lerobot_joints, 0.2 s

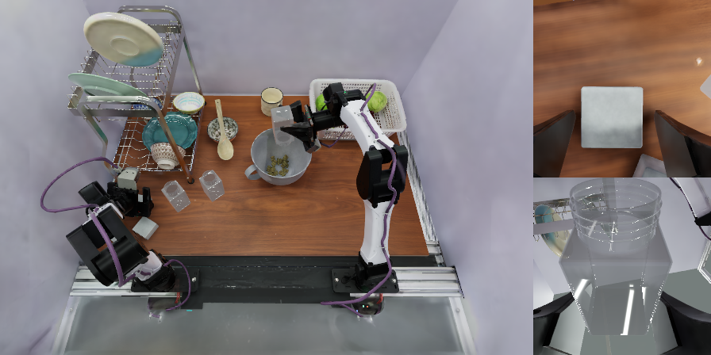R joints 12 125 115 -73 -81 102, 396 -46 294, -18 97 -16, -98 -17 8, 57. L joints 42 79 28 -5 33 41, 255 437 28, 71 -9 -69, -14 -99 -2, 80. Camera -160 5 965, 48 -1 -88, 0 -100 1
{"right_j1.pos": 11.7, "right_j2.pos": 124.5, "right_j3.pos": 114.6, "right_j4.pos": -72.6, "right_j5.pos": -80.5, "right_j6.pos": 102.0, "right_grip.pos": 66, "left_j1.pos": 42.4, "left_j2.pos": 79.3, "left_j3.pos": 27.7, "left_j4.pos": -4.6, "left_j5.pos": 33.3, "left_j6.pos": 40.8, "left_grip.pos": 93}

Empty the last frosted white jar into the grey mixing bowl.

{"right_j1.pos": 11.6, "right_j2.pos": 122.9, "right_j3.pos": 119.9, "right_j4.pos": -79.1, "right_j5.pos": -82.7, "right_j6.pos": 110.8, "right_grip.pos": 18, "left_j1.pos": 42.4, "left_j2.pos": 79.3, "left_j3.pos": 27.7, "left_j4.pos": -4.6, "left_j5.pos": 33.3, "left_j6.pos": 40.8, "left_grip.pos": 93}
